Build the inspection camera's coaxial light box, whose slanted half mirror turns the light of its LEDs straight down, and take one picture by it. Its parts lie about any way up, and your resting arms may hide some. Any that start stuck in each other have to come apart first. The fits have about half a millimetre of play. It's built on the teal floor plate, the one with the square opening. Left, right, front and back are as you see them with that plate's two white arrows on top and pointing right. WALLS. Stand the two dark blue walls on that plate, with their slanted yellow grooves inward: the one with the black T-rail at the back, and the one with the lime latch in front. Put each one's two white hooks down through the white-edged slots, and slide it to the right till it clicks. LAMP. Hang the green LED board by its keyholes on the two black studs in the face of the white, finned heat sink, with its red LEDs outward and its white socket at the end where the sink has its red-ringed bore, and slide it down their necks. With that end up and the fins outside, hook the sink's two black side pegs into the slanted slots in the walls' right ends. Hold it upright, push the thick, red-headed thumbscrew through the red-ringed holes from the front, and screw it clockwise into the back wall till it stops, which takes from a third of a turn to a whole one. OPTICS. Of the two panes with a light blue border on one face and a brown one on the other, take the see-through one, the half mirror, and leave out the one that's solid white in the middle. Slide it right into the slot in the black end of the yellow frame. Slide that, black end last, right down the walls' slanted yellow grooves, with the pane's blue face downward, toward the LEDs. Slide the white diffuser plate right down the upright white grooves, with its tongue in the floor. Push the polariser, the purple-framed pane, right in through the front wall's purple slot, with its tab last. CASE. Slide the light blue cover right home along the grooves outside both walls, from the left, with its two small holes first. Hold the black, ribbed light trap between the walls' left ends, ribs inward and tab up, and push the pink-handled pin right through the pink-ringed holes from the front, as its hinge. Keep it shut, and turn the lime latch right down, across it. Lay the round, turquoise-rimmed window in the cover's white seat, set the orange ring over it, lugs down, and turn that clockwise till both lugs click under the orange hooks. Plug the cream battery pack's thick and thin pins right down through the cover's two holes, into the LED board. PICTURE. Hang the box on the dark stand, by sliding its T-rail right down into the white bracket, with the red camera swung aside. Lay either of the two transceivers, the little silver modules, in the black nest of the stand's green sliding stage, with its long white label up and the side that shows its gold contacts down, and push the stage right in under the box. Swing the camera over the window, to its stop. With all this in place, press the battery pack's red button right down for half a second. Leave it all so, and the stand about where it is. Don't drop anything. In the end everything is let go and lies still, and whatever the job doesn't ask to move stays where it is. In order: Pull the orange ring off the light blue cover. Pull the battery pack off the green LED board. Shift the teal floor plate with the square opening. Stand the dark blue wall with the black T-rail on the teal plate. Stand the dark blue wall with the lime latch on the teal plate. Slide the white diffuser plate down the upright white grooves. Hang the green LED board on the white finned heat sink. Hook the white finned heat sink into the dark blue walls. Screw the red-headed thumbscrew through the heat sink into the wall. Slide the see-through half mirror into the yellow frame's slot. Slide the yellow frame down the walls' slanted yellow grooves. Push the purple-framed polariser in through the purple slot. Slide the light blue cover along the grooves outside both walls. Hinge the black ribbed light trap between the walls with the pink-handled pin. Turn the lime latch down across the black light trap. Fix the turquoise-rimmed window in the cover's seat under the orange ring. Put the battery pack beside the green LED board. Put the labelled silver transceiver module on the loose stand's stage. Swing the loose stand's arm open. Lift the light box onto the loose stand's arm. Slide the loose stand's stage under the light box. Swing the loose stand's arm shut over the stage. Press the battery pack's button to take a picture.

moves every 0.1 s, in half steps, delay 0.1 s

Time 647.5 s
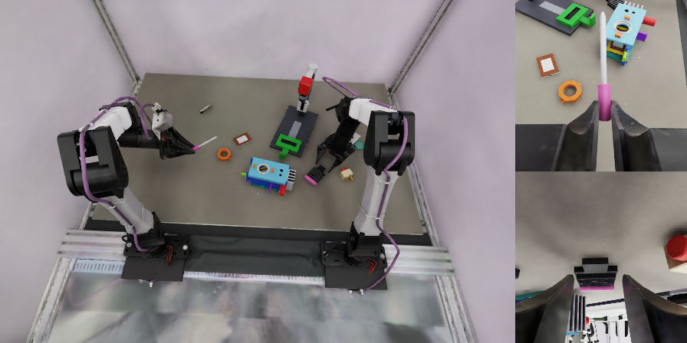C561 R565713374483596479571497430052 L454677370597523510511494401013

hold
hold
hold
hold
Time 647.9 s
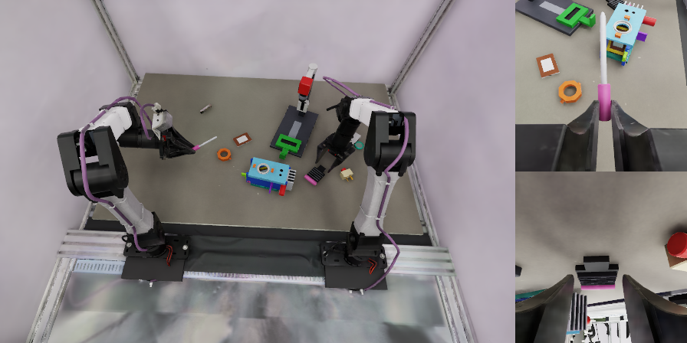C561 R565713374483596480571497430052 L454677370597523510511494401013

R500508498
R500514498
R500520498
R500522500
R500518502
R500522502
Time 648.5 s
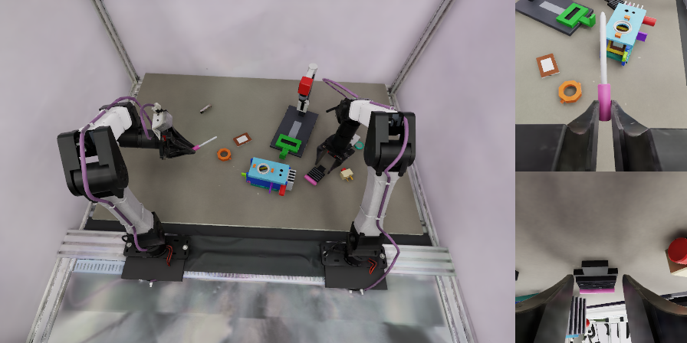C561 R565715374483597480571498430052 L454677370597523510511494401013

R500524500
R502524498
R502522496
R502518498
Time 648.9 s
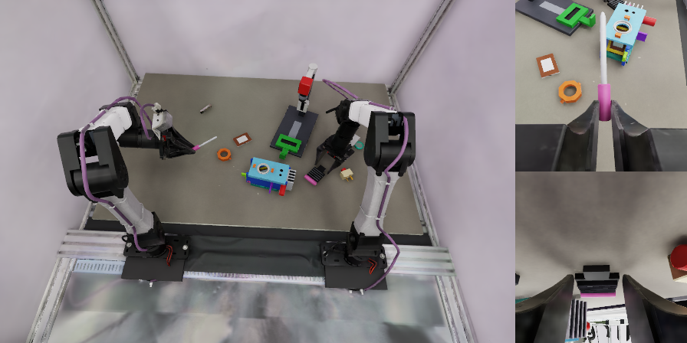C561 R565716374483597481571499430052 L454677370597523510511494401013

R500518496
R500516496
R500516496
R500516494
R500514496
